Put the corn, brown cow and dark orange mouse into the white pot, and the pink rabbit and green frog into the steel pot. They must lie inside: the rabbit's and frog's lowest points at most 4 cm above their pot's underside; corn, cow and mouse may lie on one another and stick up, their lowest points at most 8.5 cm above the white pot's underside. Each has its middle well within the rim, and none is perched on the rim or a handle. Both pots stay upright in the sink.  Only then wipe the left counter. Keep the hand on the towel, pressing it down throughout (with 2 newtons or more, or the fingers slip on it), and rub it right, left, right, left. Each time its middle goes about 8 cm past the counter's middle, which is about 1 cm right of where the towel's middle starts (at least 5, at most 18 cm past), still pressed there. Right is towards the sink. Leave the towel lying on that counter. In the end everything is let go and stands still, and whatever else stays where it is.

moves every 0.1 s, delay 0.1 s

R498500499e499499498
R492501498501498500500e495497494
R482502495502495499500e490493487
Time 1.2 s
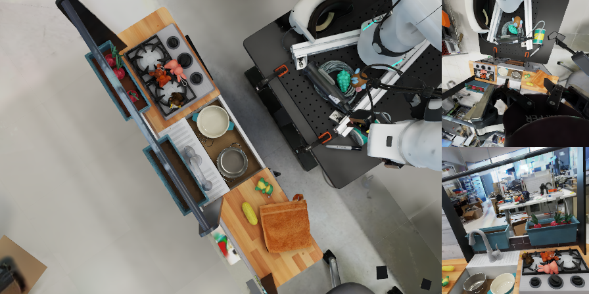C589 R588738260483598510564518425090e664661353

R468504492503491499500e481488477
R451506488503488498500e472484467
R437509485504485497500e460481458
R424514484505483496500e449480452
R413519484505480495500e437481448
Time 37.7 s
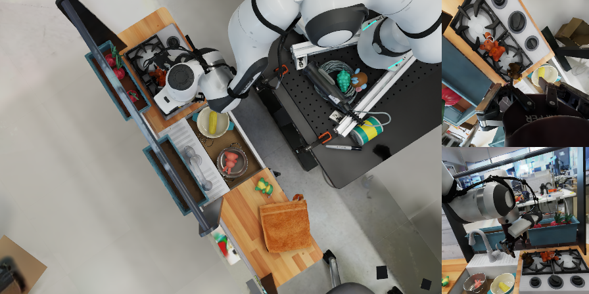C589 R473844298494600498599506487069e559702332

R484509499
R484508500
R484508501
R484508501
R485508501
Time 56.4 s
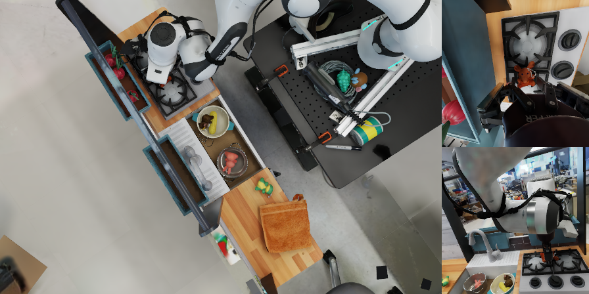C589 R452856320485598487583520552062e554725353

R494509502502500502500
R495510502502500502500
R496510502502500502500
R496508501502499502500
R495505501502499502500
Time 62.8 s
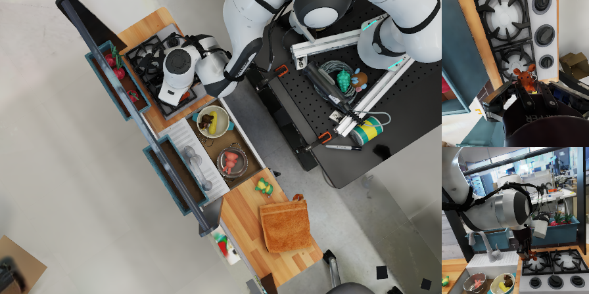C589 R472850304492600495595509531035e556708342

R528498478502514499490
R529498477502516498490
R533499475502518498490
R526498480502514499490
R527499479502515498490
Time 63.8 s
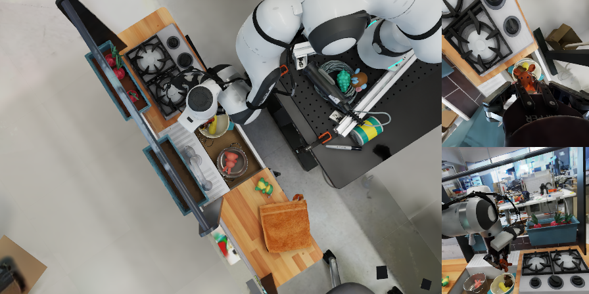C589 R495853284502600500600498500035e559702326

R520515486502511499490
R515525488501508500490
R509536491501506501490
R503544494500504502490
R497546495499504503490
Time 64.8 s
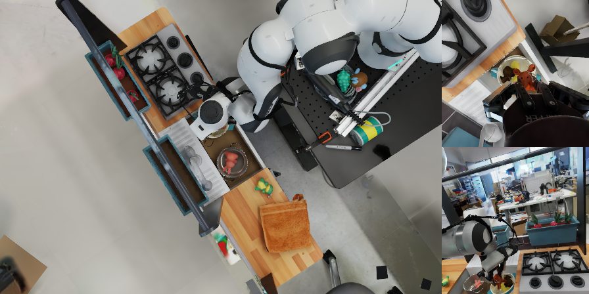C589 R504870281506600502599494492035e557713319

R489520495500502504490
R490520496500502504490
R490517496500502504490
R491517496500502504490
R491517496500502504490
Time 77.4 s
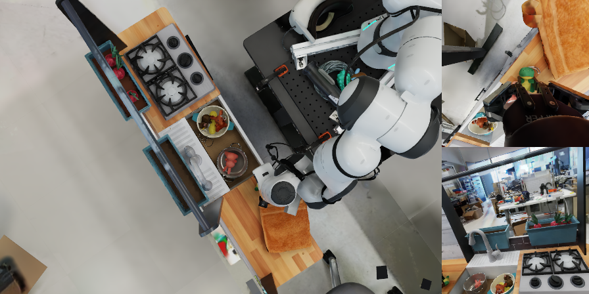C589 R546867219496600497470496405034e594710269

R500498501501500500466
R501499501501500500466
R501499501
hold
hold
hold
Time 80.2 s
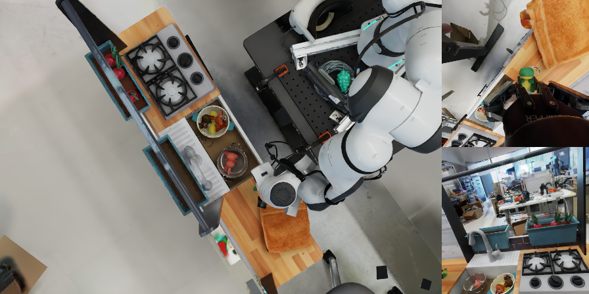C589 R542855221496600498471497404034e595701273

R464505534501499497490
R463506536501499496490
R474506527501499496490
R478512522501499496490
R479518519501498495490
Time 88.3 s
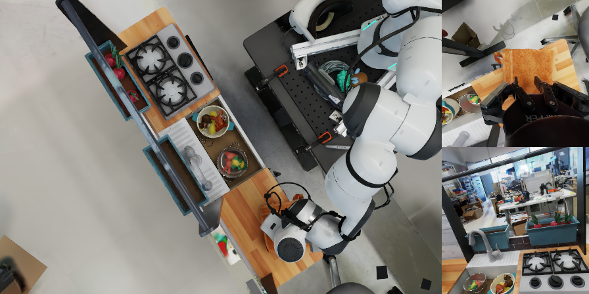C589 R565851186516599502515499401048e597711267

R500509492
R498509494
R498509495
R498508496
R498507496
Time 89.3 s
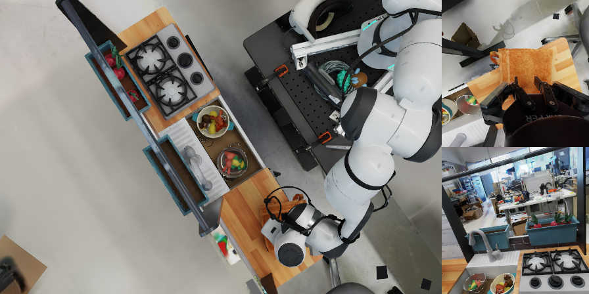C589 R565853184515599503514500401048e597716265

R500498501
R500498501
R500499501
R500499501
R500499501
R500499501
R500499501
R500511501
R500524501
R499533501
R498538499
R497536496
R496532494
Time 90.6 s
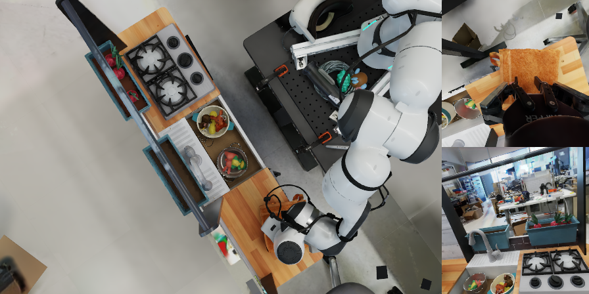C589 R567861186516599505515503401048e597720265

R495527492497500501500
R494525491497500501500
R494518491497500501500
R495514492497500501500
R492514503497500501500
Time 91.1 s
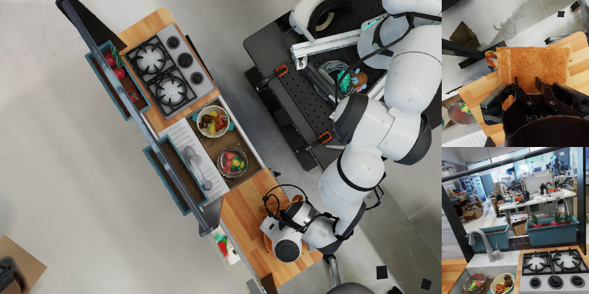C589 R566866185516599505515502401048e596725264

R488513512
R482513526
R476513539
R473512550
R473511557
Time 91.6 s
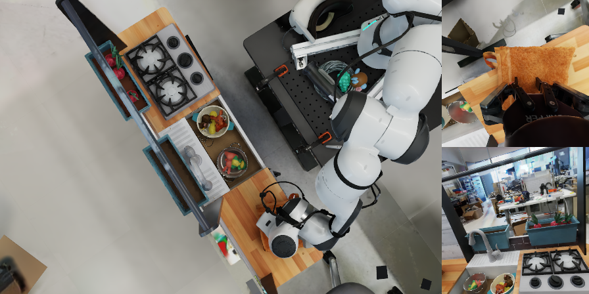C589 R561867190515599503514501401049e594724266

R475509559
R479508559
R484508554
R488508548
R497508531
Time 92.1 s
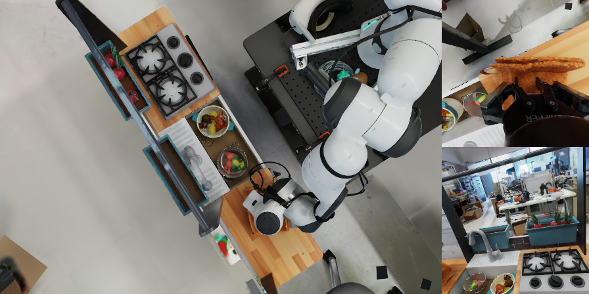C589 R551867206515599503513501401049e588719270

R505507516
R516508496
R523508482
R530508469
R534508460
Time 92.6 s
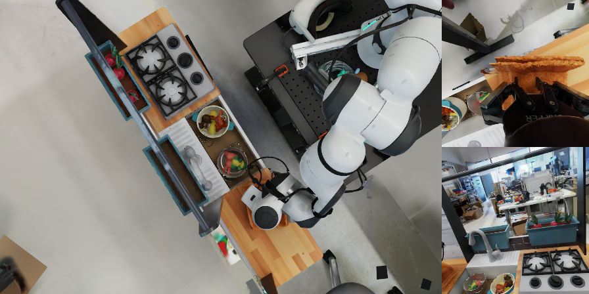C589 R553867205515599503514501401049e589718270

R532509458
R528510457
R525510457
R523511456
R515511468
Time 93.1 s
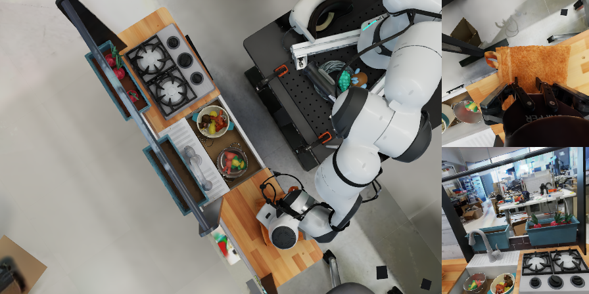C589 R565866191515599503515501401049e595722265

R516512466
R517511464
R518511462
R522511458
R523512456
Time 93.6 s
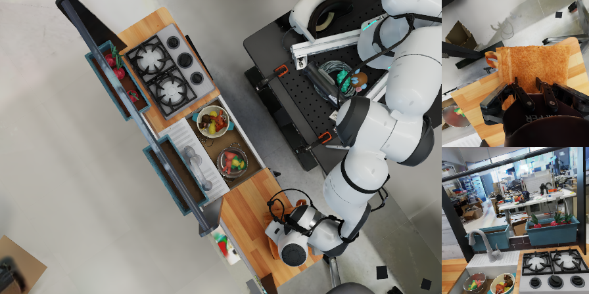C589 R572866179515599504515501401049e600729262

R518512463
R513512470
R503512485
R495512497
R486511514
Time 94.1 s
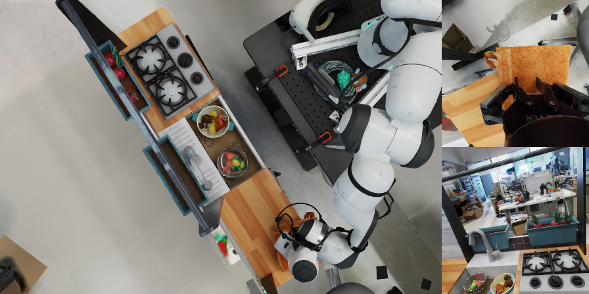C589 R577867170515599504515501401049e603735261

R479510527
R473510539
R470509549
R473509552
R476508555
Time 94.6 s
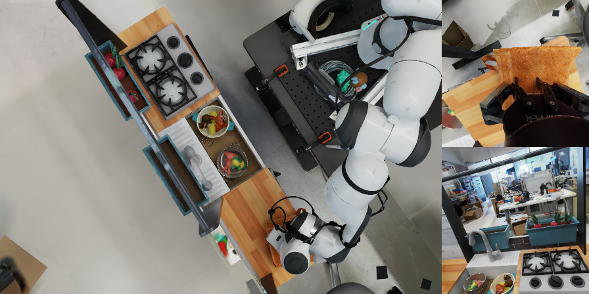C589 R568867178514599503514501401049e599731262

R479508556
R480508558
R487508546
R487508547
R486508548
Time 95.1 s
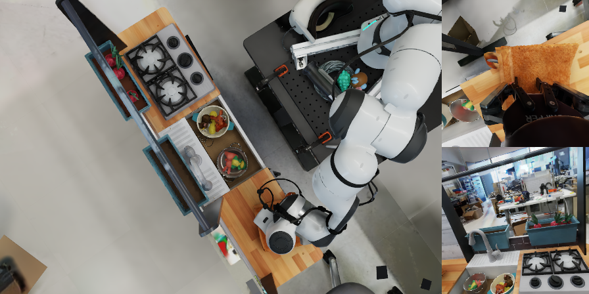C589 R559867192515599503513501401049e593723266

R486508548
R483508552
R482508553
R486508546
R491508538
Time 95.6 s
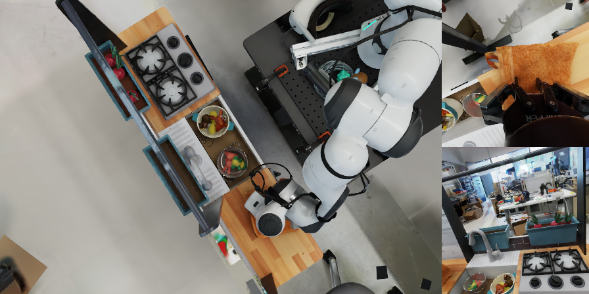C589 R551867205515599504514502401049e588719270

R500508522
R507508510
R516508493
R523508481
R530508468
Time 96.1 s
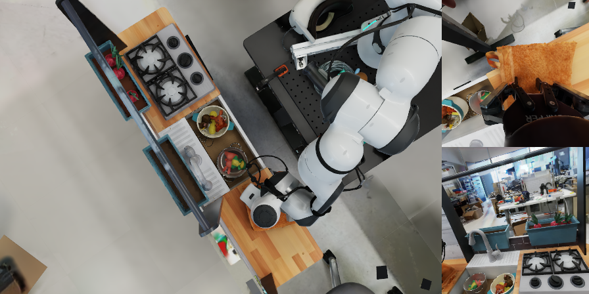C589 R551867208515599504514502401049e588717271

R534508459
R531509459
R527510458
R524510458
R522511457
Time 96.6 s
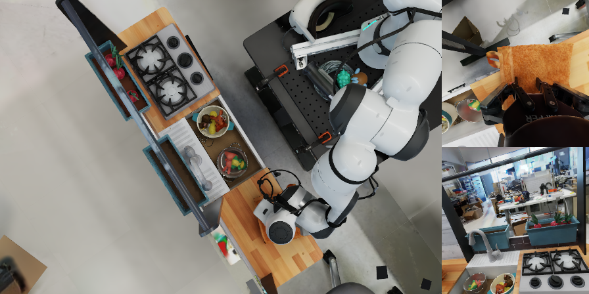C589 R563867194515599503515501401049e593721267

R523511456
R522511457
R520511460
R513511470
R510511474
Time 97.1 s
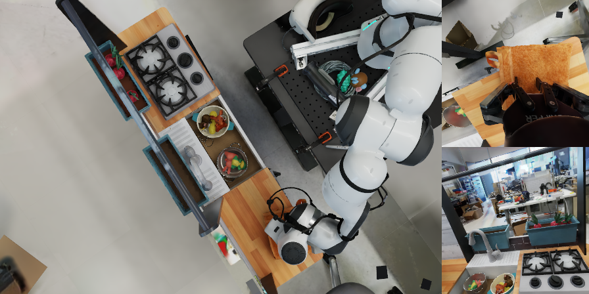C589 R571867180515599504515501401049e599727263

R508511478
R507511480
R507510481
R507510483
R506510486
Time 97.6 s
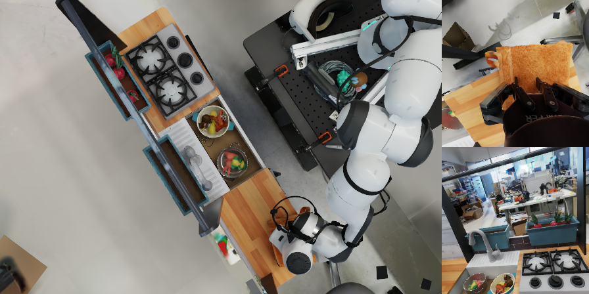C589 R574867174515599504515501401049e601732261

R506510487
R506510488
R506510488
R506510489
R504510492
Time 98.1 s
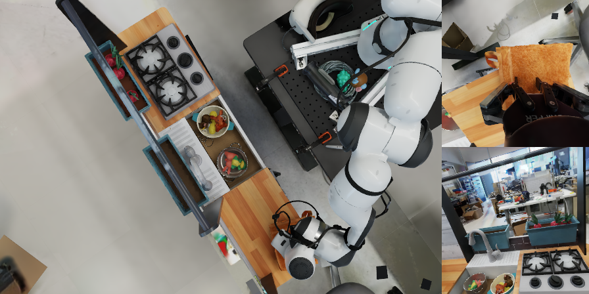C589 R575867171515599504515501401049e602735261

R503510494
R502510496
R502510497
R502510497
R502509497
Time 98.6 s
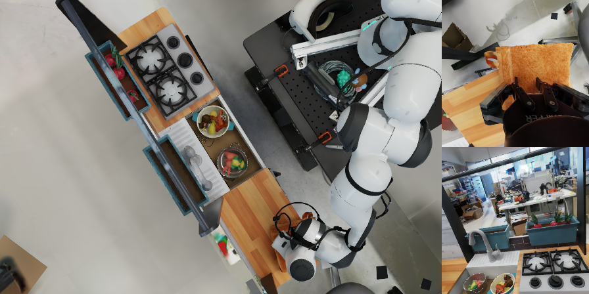C589 R576867170515599503515501401049e602736261

R502508498
R502508499
R502508499
R502508499
R502508499
R502508500
R502508500
R502508500
R502508500
R502508500
R501496499
R500485498
R499464499499500500514
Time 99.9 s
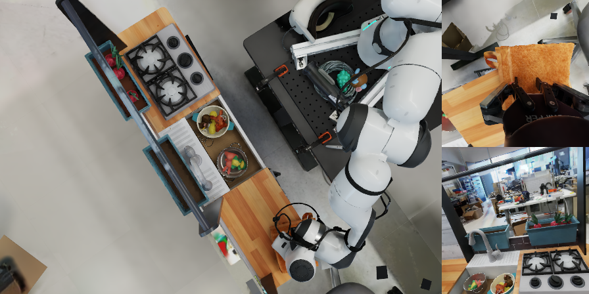C589 R576867169515599503515501401049e602735261

R498444500500500500514
R494431513500500499530
R492425528501500499521
R492435538502500498528
R493446542502500498520
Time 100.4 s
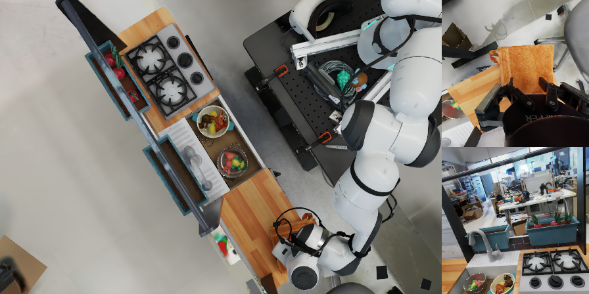C589 R572849168514599501514499401079e602724262

R498465537502499498510
R503479529501498498500
R506488521
R506492515
R504492511
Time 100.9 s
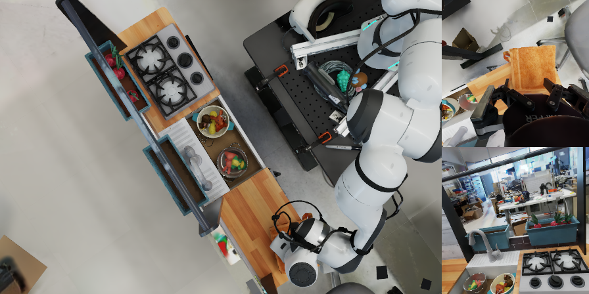C589 R571843175515599504513502401090e601712265

R502491508
R502492508
R503496509
R504501509
R504505507
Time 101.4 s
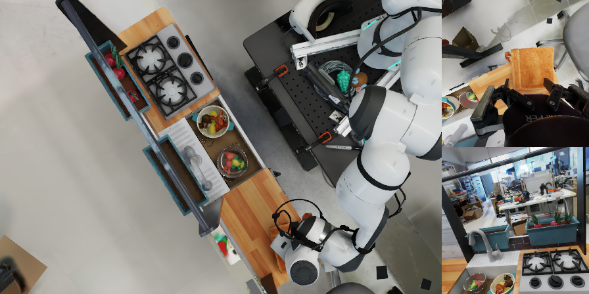C589 R571839176515599502515500401090e600709266

R503506503
R501504500
R500502498
R499501497
R499501497
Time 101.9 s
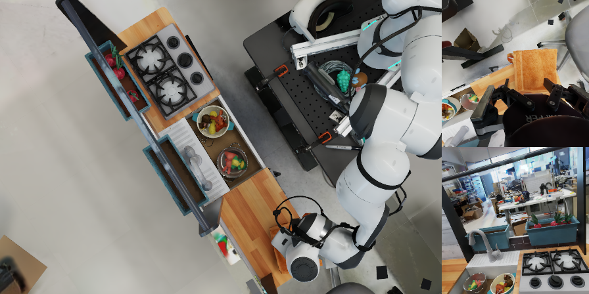C589 R572840178515599502515500401090e600708267

R499501497
R499501497
R499501497
R499501497
R499501497
R499501498
R500502498
R500503499
R500503500
hold
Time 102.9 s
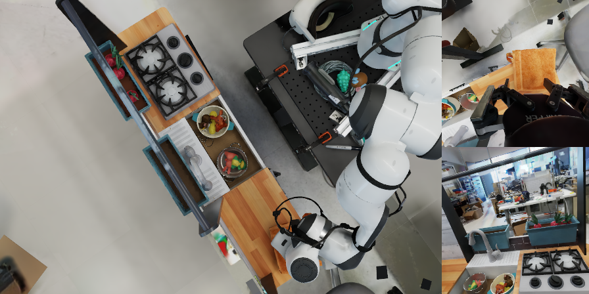C589 R572840177515599502515500401090e600708267

hold
hold
hold
hold
hold
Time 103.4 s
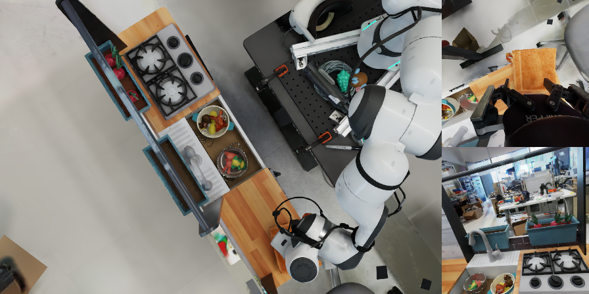C589 R572841177516599502515500401090e600709266

hold
hold
hold
hold
hold
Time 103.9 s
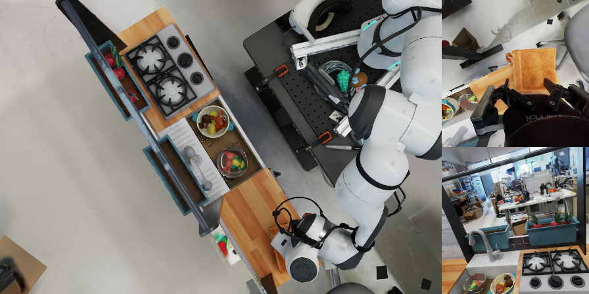C589 R572841177516599502515500401090e600709266

hold
hold
hold
hold
hold
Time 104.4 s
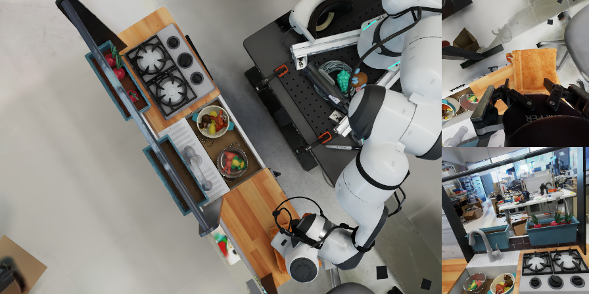C589 R572841177516599502515500401090e600709266

done
